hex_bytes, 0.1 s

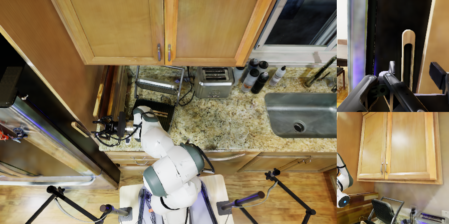R -399 1066 470, -100 -7 0, 1 -7 100, 51. Camera 1438, 0 88 47, 100 0 0

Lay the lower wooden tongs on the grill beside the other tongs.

80380480080080080067E
